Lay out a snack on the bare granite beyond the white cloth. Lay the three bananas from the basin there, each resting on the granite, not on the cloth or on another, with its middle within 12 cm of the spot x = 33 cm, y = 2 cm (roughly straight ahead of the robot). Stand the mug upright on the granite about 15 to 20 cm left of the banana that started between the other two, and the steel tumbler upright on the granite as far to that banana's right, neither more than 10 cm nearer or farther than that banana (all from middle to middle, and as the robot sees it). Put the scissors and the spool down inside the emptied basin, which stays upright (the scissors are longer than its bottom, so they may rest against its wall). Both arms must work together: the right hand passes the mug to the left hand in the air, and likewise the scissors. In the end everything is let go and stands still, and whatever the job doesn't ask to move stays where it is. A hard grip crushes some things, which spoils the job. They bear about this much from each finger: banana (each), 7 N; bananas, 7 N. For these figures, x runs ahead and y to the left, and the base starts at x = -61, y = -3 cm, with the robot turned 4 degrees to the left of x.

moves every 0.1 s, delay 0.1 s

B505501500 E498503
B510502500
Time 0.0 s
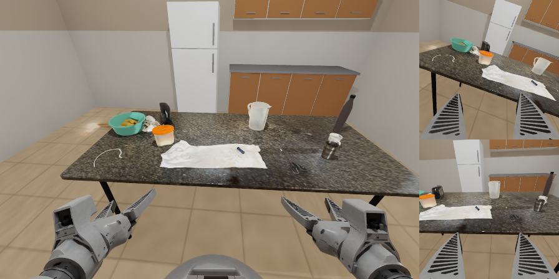C533 R572608334500539592600503499119e549562173 L444607335502539592595470511119e456562173 E500533

B514503500
B518504499
B520505499
B521506499
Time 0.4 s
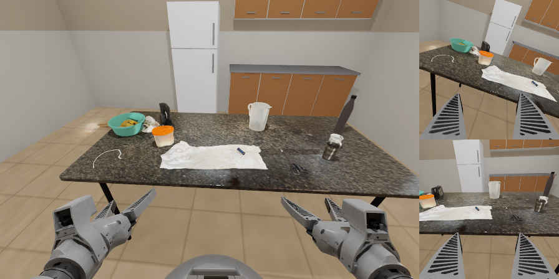C533 R572608335500539592600503499119e549562173 L444607336502539592595470511119e456562173 E500533

B521506500
B521506500
B521506499
B521506499
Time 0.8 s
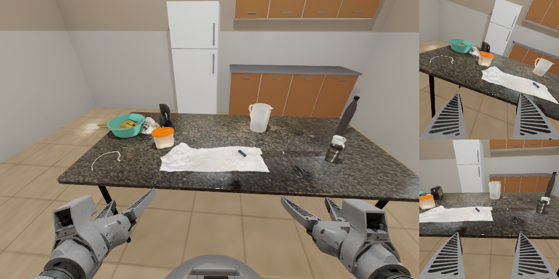C533 R573609337500539592600503499119e551562176 L445607338502539592595470511119e457562175 E500533

B521506499
B521506499
B521506499
B521506499
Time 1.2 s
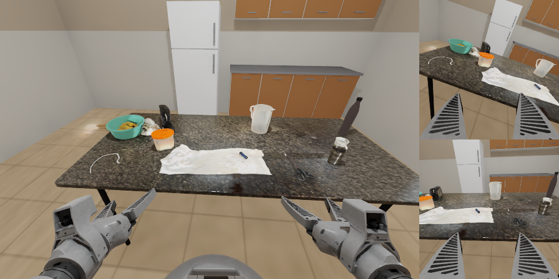C532 R571606335500539592600503499119e550560174 L444605336501539592595470511119e456560173 E500533

B521506499
B521506499
B521507499
B521507499
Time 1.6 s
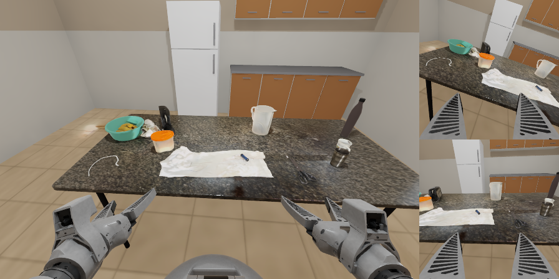C533 R573607334501539592600503498119e550560173 L445605336502539592595470510119e456560173 E500533

B521506499
B521506499
B521506499
B521506499
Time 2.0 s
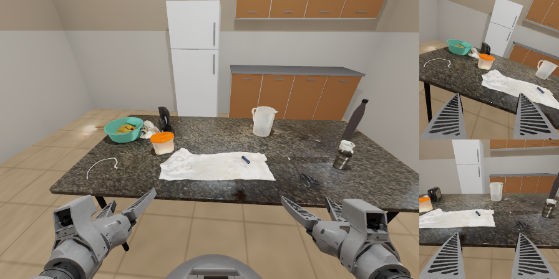C533 R574610334500539592600503499119e551564173 L446609335502539592595470511119e458564172 E500533

B521506499
B521506499
B521506499
B521506500
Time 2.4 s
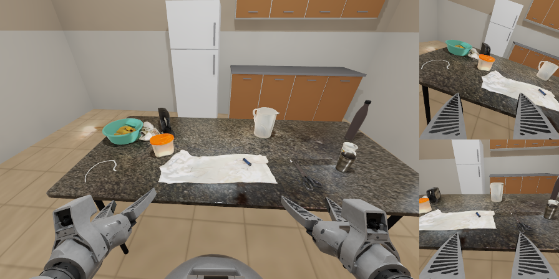C533 R569607332501539592600503498119e545561171 L441606334503539592595470510119e451561171 E500533

B521506500
B521506499
B521506499
B522506499
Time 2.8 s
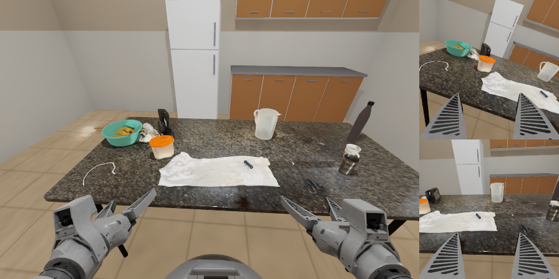C533 R572605337500539592600503499119e550558175 L444603337501539592595470511119e457559174 E500533

B522506499
B522506499
B521506499
B521506499
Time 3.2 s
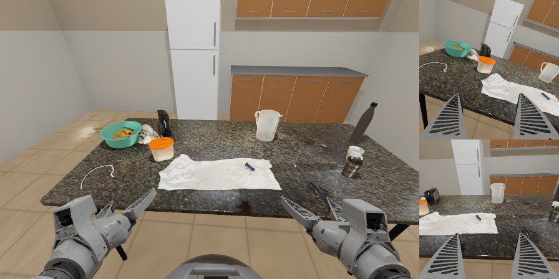C533 R573603329501539592600503498119e549557168 L445602331503539592595470510119e456557169 E500533

B521506499
B521506499
B521507499
B521507499
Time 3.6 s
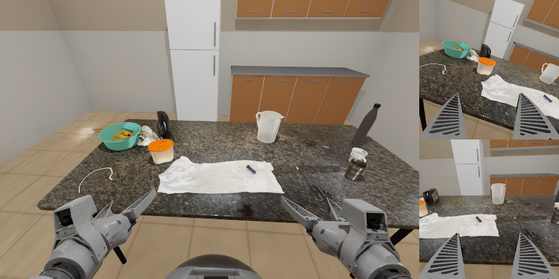C532 R572606337499539592600503500119e552559176 L445604336501539592595470512119e459560174 E500533

B521507499
B521506499
B521506499
B521506499
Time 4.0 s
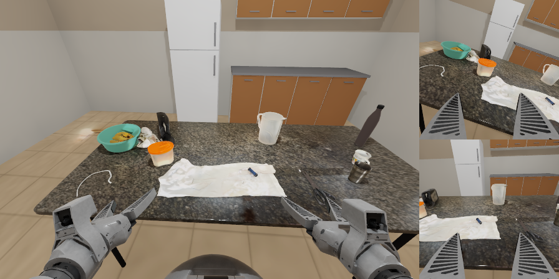C533 R569605334501539592600503498119e546558173 L441603335502539592595470510119e452558173 E500533

B521506499
B521506499
B521506499
B521506499
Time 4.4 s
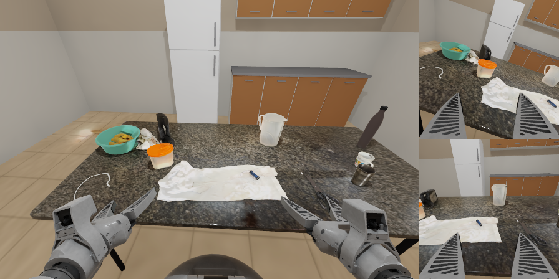C533 R571609336500539592600503499119e548563175 L443608337502539592595470511119e454563175 E500533

B521506499
B521506499
B521506499
B521506499
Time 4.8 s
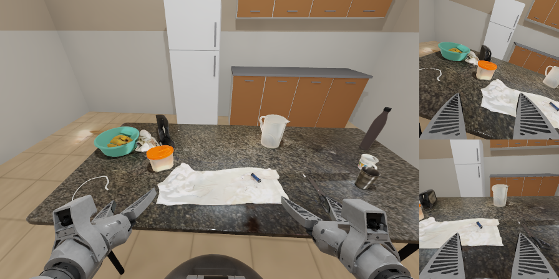C532 R567606331501539592600503498119e544559170 L440604333503539592595470510119e450560170 E500533

B521506499
B521506499
B521506499
B521506499
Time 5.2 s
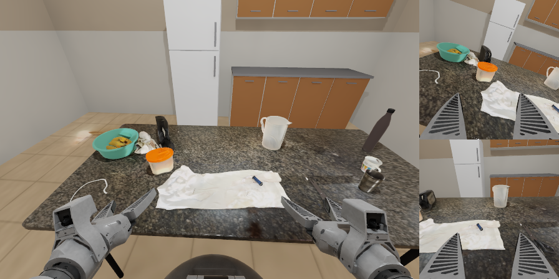C533 R571607333501539592600503498119e547560172 L443605335503539592595470510119e453560173 E500533

B521506499
B521506499
B521506499
B521506499
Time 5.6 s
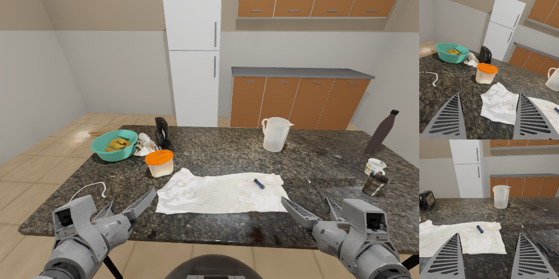C533 R571608331502539592600503497119e546562171 L443607334503539592595470509119e452562172 E500533

B521506499
B521506499
B521506499
B521506499
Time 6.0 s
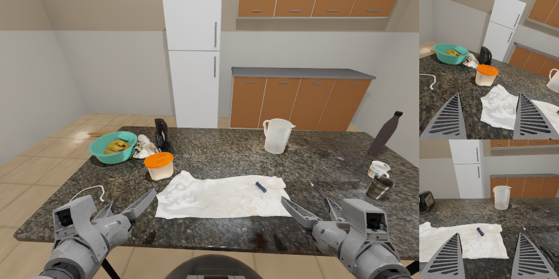C533 R571606334500539592600503498119e548560173 L443605336502539592595470511119e455560173 E500533

B521506499
B521507499
B521507499
B521507499
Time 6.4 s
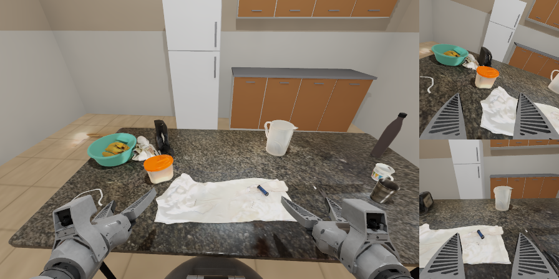C533 R572609335501539592600503498119e548562174 L444607337503539592595470510119e455563175 E500533

B521506499
B521506499
B521506499
B521506499
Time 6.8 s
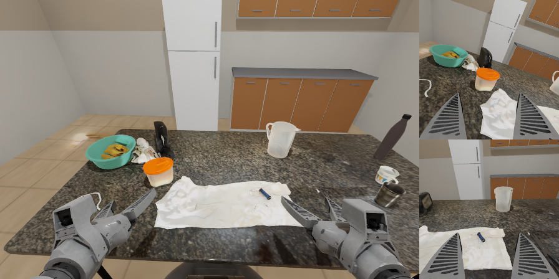C534 R571609333500539592600503499119e549562172 L443607333501539592595470511119e455562171 E500533

B521506499
B521506499
B521506499
B522506499
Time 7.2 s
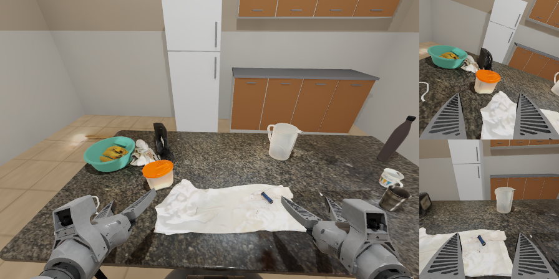C533 R569608336500539592600503499119e548562174 L442606336501539592595470511119e454562174 E500533

B522506499
B522506499
B521506499
B521506499
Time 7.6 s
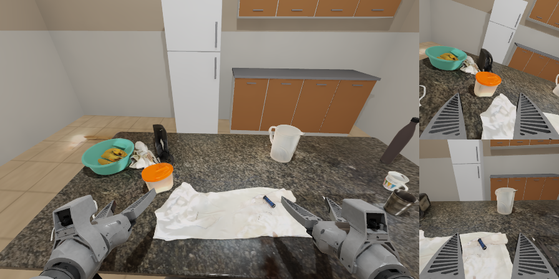C533 R571609333501539592600503498119e547563172 L443608335503539592595470510119e453563172 E500533

B521506499
B521506499
B521506499
B521506499
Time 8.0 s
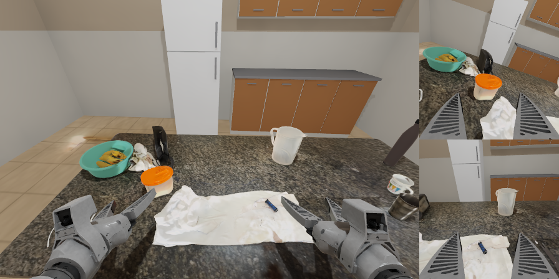C533 R572608333502539592600503496119e546561172 L445606337504539592595470509119e453562174 E500533

B521506499
B521506499
B521506499
B521506499
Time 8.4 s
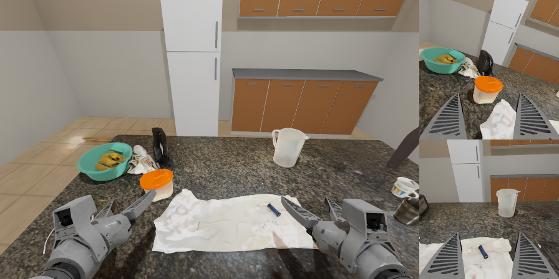C533 R570609333500539592600503498119e547562172 L442607334502539592595470511119e453563172 E500533

B521506499
B521506499
B521507499
B521507499
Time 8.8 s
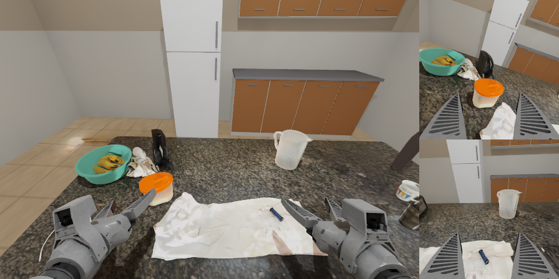C533 R573608335499539592600503500119e552562173 L445606334501539592595470512119e458562172 E500533

B521507499
B521506499
B521506499
B521506499
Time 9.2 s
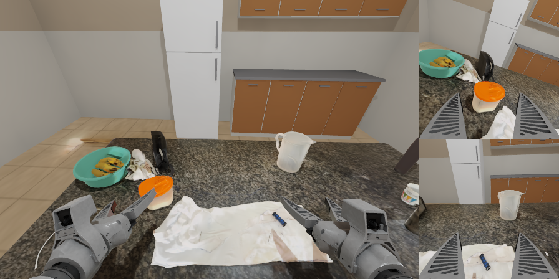C533 R570610336501539592600503498119e546563175 L442608338502539592595470510119e453564176 E500533

B521506499
B521506499
B521506499
B516505499
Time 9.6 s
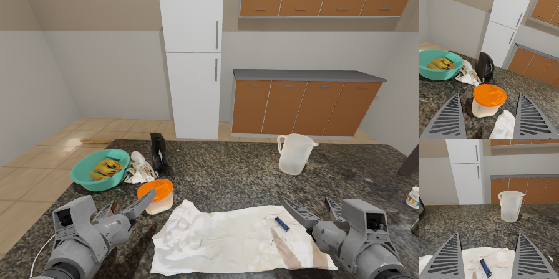C533 R572607335500539592600503498119e549560173 L445605336502539592595470511119e456561173 E500533

B511504499
B507503500
hold
hold
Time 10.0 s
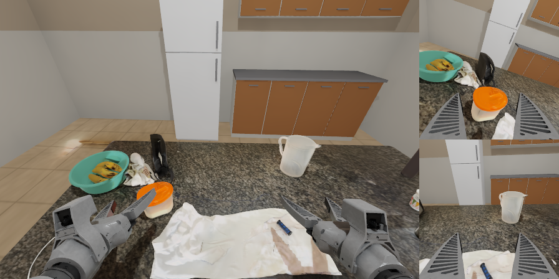C533 R569612334500539592600503499119e546565173 L441610335502539592595470511119e453566172 E500533

hold
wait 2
L491502507501499499500
L483504514503498499500
L471504527503496499493e481537522
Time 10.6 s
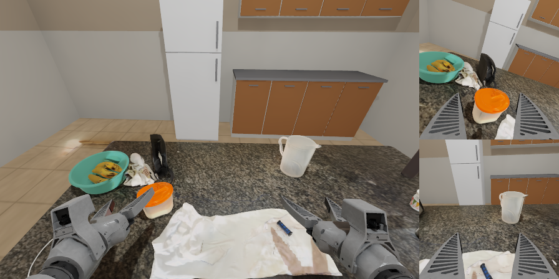C533 R569612334500539592600503499119e546565173 L438611336501538592595470512119e452569174 E500533

L461503536503495499493e472547532
L457501542501494501485
L455501544500492501489
L455501546498490501483e478550561
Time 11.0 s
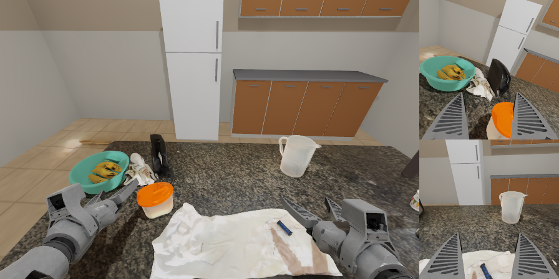C533 R569612334500539592600503499119e546565173 L421613349492537593593470520103e445585188 E500533

L454503546496488502490e477545568
L454505546494487503483
L455507546493485502489
L457511543491482500481
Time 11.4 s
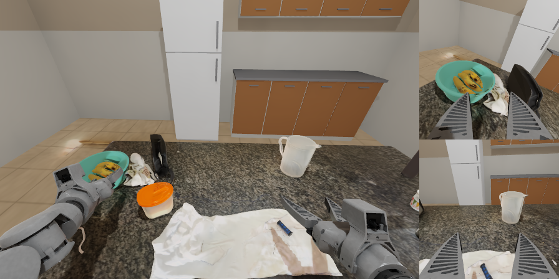C533 R569612334500539592600503499119e546565173 L402617365474544586589475539079e440603215 E500533

L461514540489480499488
L469517535488481497483e509506592
L476518532488482495490e510496585
L481520526488482493485
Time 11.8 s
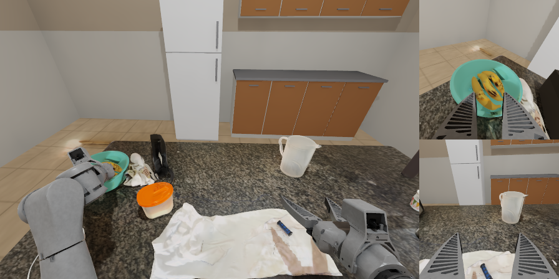C533 R569612334500539592600503499119e546565173 L386626378453558567573483566054e444608250 E500533

L484521522488482491491
L490521518487483489500
L494520517488485488500
L499515516490488488500
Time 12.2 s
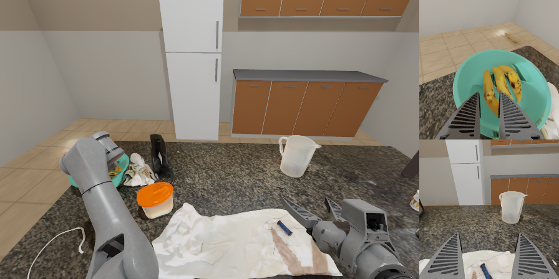C533 R569612334500539592600503499119e546565173 L377636383447575540551491585041e451601279 E500533

L498512513491489489500e510459557
L501505512494492491500e507464545
L506499515497495492500
L502498509498497496500
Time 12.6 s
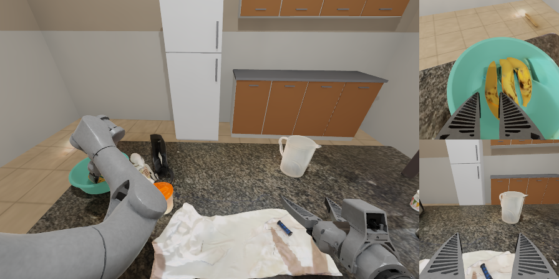C533 R569612334500539592600503499119e546565173 L376643385454586522538496593041e453588298 E500533

L499497504
hold
L498501498
L498501498
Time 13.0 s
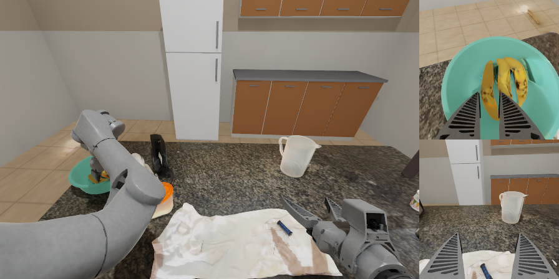C533 R569612334500539592600503499119e546565173 L377642387456587521536496593041e453585302 E500533

L498501498
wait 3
L492505502
L485511504500501500500
L485515505
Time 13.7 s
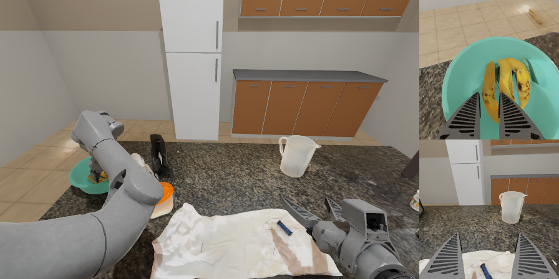C533 R569612334500539592600503499119e546565173 L374643387455587520536497593041e451585302 E500533

L488518504e495500501
L493519503e501499501
L499514506
L502512504
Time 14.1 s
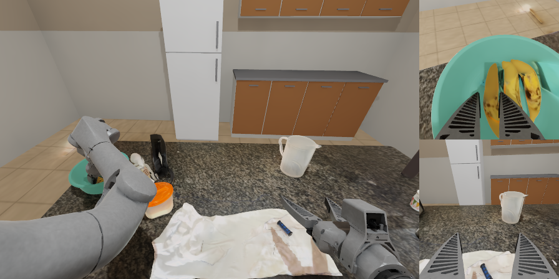C533 R569612334500539592600503499119e546565173 L369650388455587520536497593041e448585302 E500533

L501513501
L501509500500500500487
L501505500500500500487
L500502500500500500493
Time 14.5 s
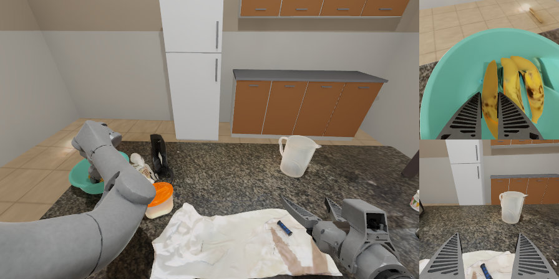C533 R569612334500539592600503499119e546565173 L370654389455587521536497593032e448586302 E500533

hold
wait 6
L501495498
L501490495
L501482495
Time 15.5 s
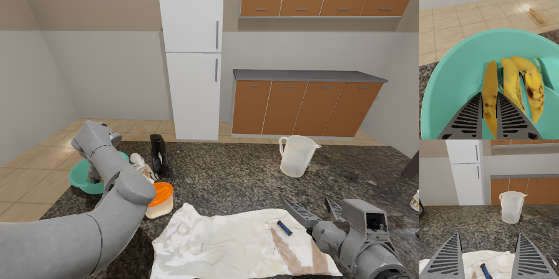C533 R569612334500539592600503499119e546565173 L370653388455587521536497593030e448586302 E500533

L500477497
L500476499
L500480499e510490509
L501488500e509492507
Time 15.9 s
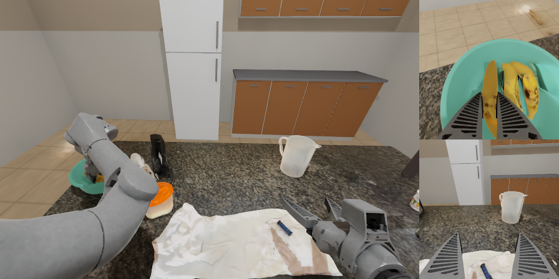C533 R569612334500539592600503499119e546565173 L369646386455587520536497593030e450584303 E500533

L504493505
L502497503
L501498501
L501498501
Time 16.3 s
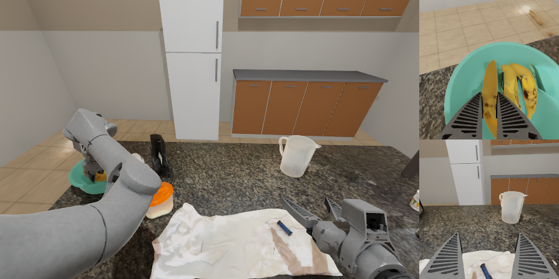C533 R569612334500539592600503499119e546565173 L369644387455587520536497593030e451583305 E500533

hold
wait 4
L500491502505502501500
L501482505509504501500
L507470516514508502500
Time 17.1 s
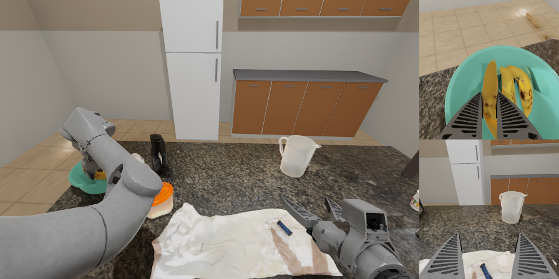C533 R569612334500539592600503499119e546565173 L369640388455586525538493592030e452584303 E500533

L511460528518511503500
L518458535519514503500
L523459538518515504500
L530463539516517504500
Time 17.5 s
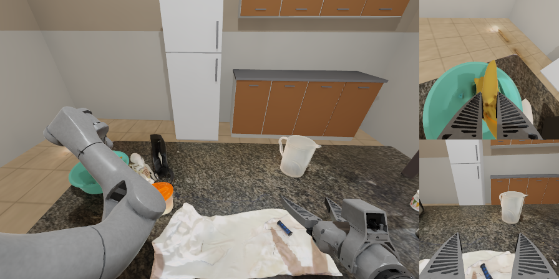C533 R569612334500539592600503499119e546565173 L376623401459574553553472580030e452590297 E500533

L534466539514518504500
L539472535512519504500e470515479
L544474533511520504500e469513480
L546481526509519505500
